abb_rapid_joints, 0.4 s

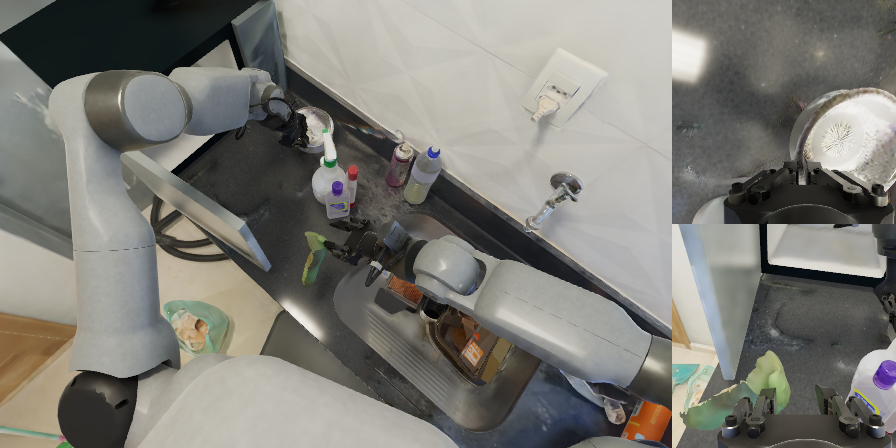R joints -127 -46 85 124 89 -18 -4, 377 92 178, 17 74 -65, 98 -17 6, 42. L joints 122 71 -37 -72 108 11 -31, 637 262 60, 27 -19 -94, 96 -2 28, 9. Camera 123 -26 935, 34 14 -93, 37 -93 0
T_ROB_R: MoveAbsJ [-126.8,-45.6,85.0,123.6,89.2,-17.6,-4.2], vmax, fine, tool0;
T_ROB_R: g_MoveTo 41.6;
T_ROB_L: MoveAbsJ [121.9,70.6,-36.8,-71.9,107.8,10.8,-31.5], vmax, fine, tool0;
T_ROB_L: g_MoveTo 9.1;

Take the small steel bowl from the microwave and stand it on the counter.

T_ROB_R: g_MoveTo 41.8;
T_ROB_L: MoveAbsJ [123.8,71.3,-37.3,-69.0,108.6,12.7,-33.1], vmax, fine, tool0;
T_ROB_L: g_MoveTo 0.0;
